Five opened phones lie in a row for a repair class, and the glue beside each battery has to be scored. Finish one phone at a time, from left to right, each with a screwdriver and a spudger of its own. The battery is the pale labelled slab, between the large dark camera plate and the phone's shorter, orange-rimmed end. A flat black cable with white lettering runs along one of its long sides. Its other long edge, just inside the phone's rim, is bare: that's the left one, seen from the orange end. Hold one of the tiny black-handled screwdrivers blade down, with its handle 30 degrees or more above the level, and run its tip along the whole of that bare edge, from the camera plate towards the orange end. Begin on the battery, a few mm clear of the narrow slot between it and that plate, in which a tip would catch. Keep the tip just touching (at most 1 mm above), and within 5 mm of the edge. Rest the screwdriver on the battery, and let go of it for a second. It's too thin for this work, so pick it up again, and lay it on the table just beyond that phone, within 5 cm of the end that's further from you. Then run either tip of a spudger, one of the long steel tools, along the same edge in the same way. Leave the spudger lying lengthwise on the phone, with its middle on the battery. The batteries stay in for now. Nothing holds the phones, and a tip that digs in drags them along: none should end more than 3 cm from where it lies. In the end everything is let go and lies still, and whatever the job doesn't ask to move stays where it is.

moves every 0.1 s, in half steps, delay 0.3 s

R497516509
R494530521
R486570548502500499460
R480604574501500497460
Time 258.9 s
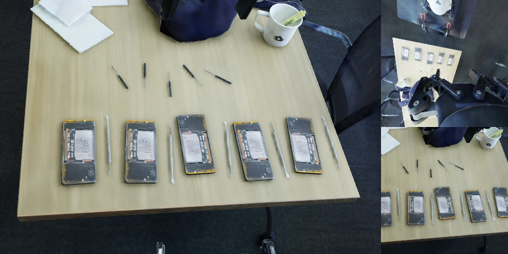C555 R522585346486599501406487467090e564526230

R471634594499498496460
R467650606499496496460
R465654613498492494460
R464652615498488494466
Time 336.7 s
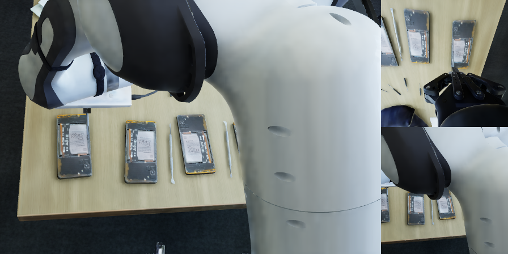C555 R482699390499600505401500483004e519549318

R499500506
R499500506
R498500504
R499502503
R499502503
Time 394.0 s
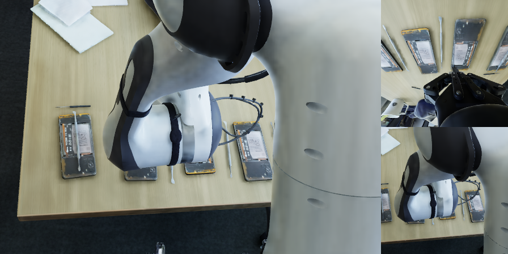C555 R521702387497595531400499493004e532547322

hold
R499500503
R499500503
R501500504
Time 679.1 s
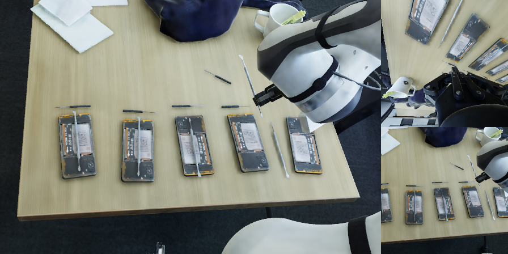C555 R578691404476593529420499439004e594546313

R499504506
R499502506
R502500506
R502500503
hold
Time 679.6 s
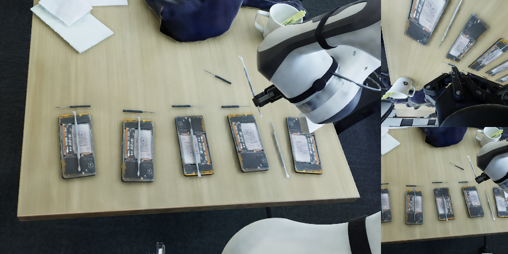C555 R578692403476593529420498439004e594547313

R502502499502502499496e498500501
R504506492499506498496e495498503
R506512484495514496496e487496506
R509516474494524494496e478492510
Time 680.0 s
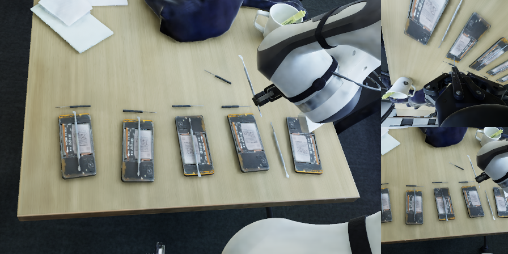C555 R578692404476593529420498440004e594547313

R513518465493532493496e469488511
R516516456492540491496e462484511
R521510448493546490496e455478508
R525502445495550489496e447472504
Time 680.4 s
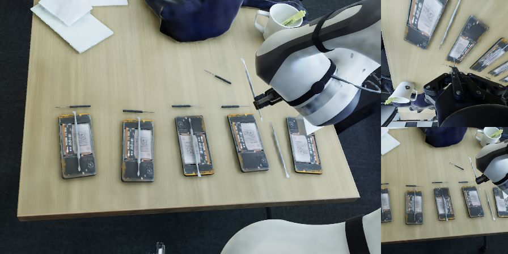C555 R579694402478594528416497446004e593547315

R526490442498554489496e444466499
R525480445499554491496e441462494
R524470446503556493496e442460488
R523464448506556494496e442460486
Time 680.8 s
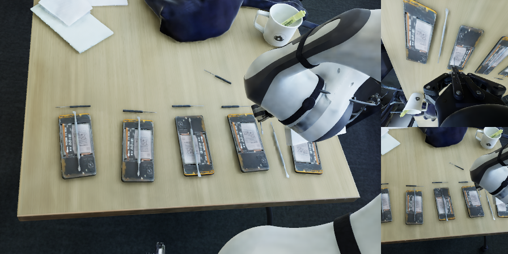C555 R583699397488595527406497466004e588547318

R523462451507554496496e446460483
R519460453508550497496e447462482
R517460457509546499496e453466481
R511462462510538501496e461468481
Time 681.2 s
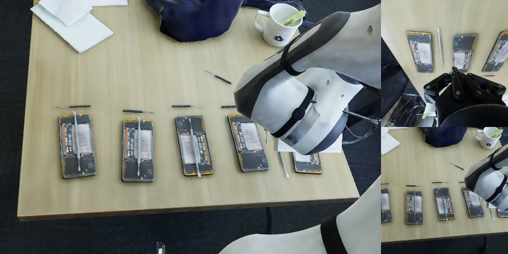C555 R586699391498596529400500493004e581545319

R504464466510530501496e468472481
R497470473508522502496e476476482
R494476477506514501496e486480483
R493480483504508502496
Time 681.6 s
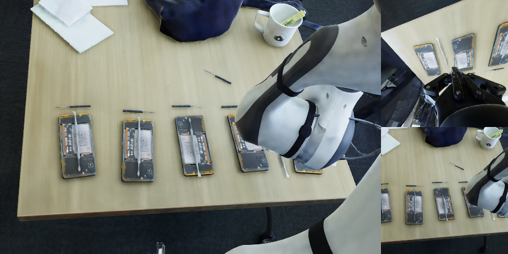C555 R590696388506595532401501515004e575542319

R496482483
R496484483
R496484483
R496486486
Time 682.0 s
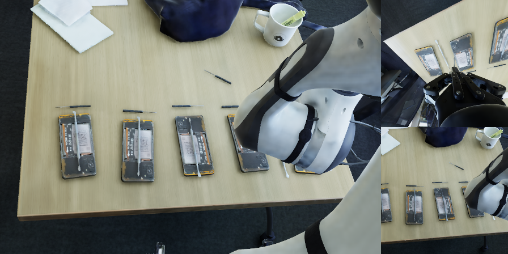C555 R590694386508594533402501521004e573541318

R496488491
R497492495
hold
hold
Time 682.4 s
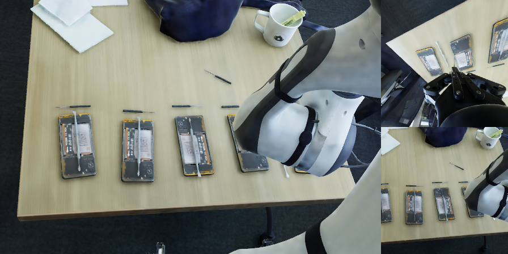C555 R590693385508594533403500523004e573540317

R499504503
R499504503
R499504503
R501504504
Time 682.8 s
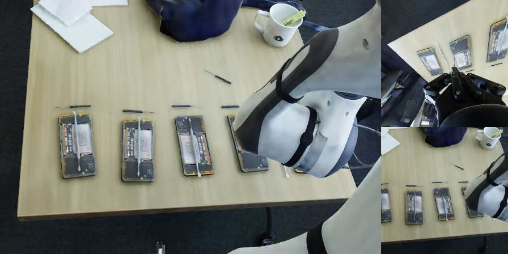C555 R589692384508594534403500523004e573539316

R502504503
R502504503
R502504503
R502504503
R502504503
R502504503
R502504503
R501504502
R501504502
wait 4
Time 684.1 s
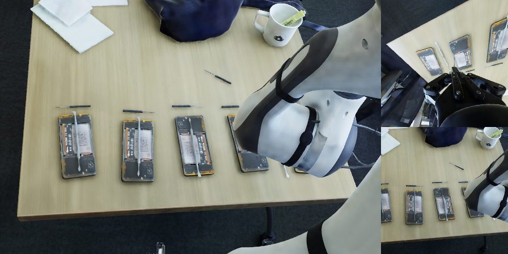C555 R589692384508594534403499523004e573539316

hold
R511502491
R522502483
R535514474
R544524468
R513532491
R483534514
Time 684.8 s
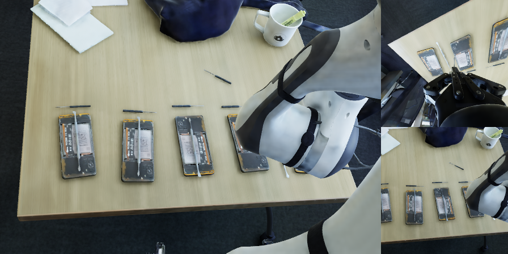C555 R591692384508594534403500524004e574540317

R458530535
R454524543
R465516533
R474516527
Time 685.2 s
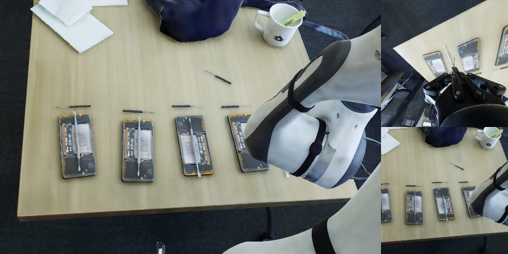C555 R595696382508594533403500524004e578542318

R484518520
R489518517
R491518516
R493512512
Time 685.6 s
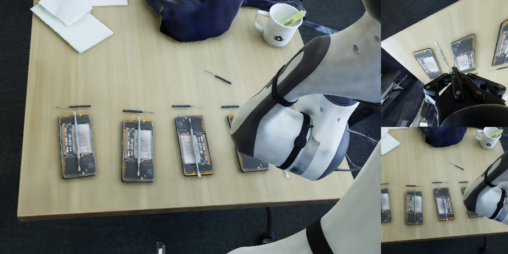C555 R590699386507594534402500522004e575545322

R495508511
R496504508
R497502507
R496500505
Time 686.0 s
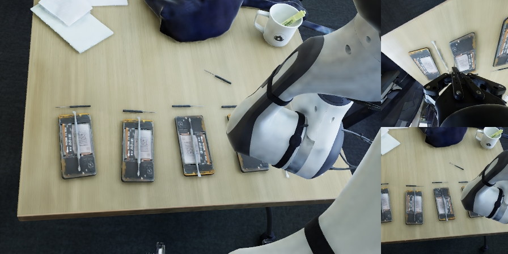C555 R589702388507594534402500522004e575547324

R496502505
R496502505
R494502506
R494502506
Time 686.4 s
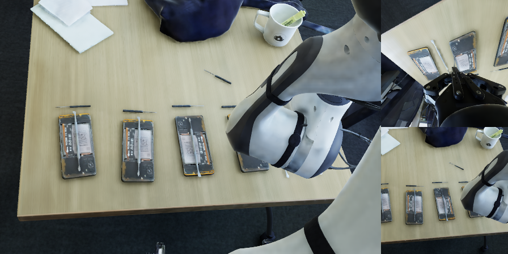C555 R589702389507594534402500522004e575548325

R494502506
R496502505
R496502505
R496502505
R496502505
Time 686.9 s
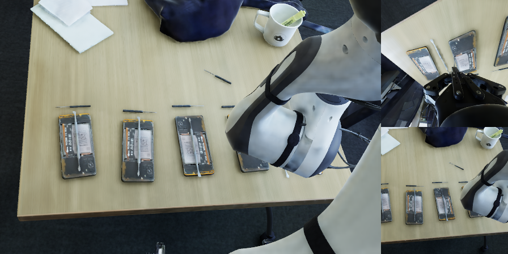C555 R589702389507594534402500522004e575548325

R498502504
hold
R501502502
R502502503
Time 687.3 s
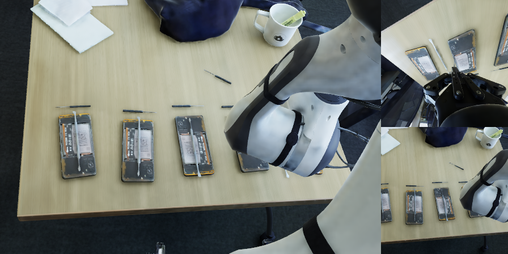C555 R588703390507594534403499522004e574549325

hold
hold
R499502503
hold
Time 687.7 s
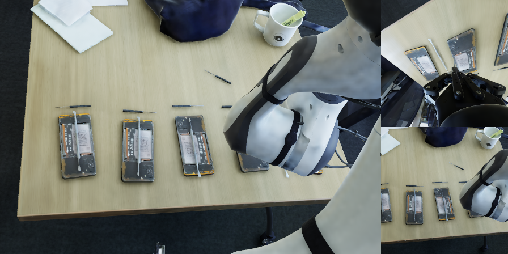C555 R588703390507594534403500523004e574549326

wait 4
R500500500
R500502500
R500502500
R499502503
hold
hold
hold
R500502500
hold
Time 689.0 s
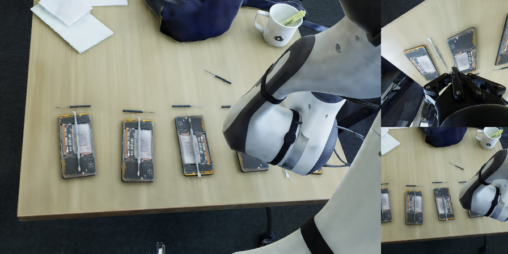C555 R588703391508594534403500523004e573550326

hold
R500502500
R499502503
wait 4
R500502500
hold
hold
hold
R501502502
hold
hold
R498502501
R500500500
hold
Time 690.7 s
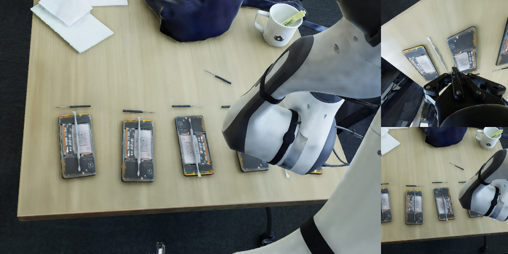C555 R588704392508594534403500523004e573550327

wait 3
R499500503
hold
R499500503
R499500503
R498500504
R498500504
R498500504
R499500503
R499500503
